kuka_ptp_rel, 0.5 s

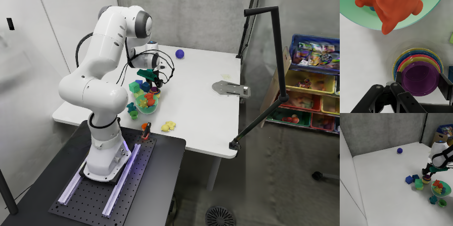R joints -5 49 5 -104 -8 153 26, 626 0 71, 0 0 -100, 35 94 0, 59. Camera -481 -406 940, 70 19 -69, 25 -97 -1

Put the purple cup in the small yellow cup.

PTP_REL {A1 -0.01, A2 -1.20, A3 0.09, A4 -0.51, A5 0.00, A6 -0.94, A7 0.03}
GRIP(72.1)
